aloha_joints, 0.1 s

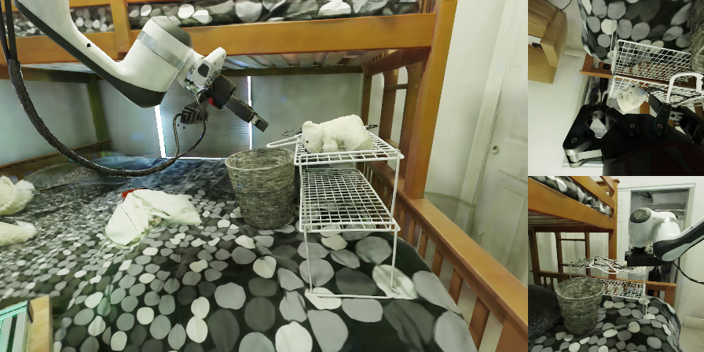R joints -27 -7 42 -125 -61 136 92, 623 48 421, 58 -54 -61, 63 77 -8, 88. Camera 217 -476 507, 57 76 -30, 80 -61 -1
[-0.478, -0.123, 0.730, -2.186, -1.063, 2.369, 1.607, 1.00]

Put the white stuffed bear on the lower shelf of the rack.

[-0.470, 0.041, 0.779, -2.049, -1.215, 2.252, 1.741, 1.00]
